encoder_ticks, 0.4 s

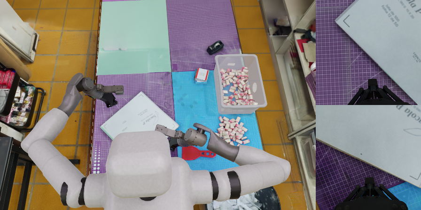R joints 18 59 -57 -132 32 60 14, 238 -83 51, 14 42 -90, 94 -33 0, 0. L joints -61 46 75 -73 -16 20 -66, 476 191 48, 2 -44 -90, -100 -3 0, 0. Camera -47 -38 1233, 39 0 -92, -4 -100 -2
2257,2720,1401,547,2417,2734,2209,0,1356,2571,2896,1219,1871,2271,1292,0

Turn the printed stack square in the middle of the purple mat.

2232,2729,1405,530,2422,2735,2179,0,1315,2556,2957,1252,1836,2247,1302,0
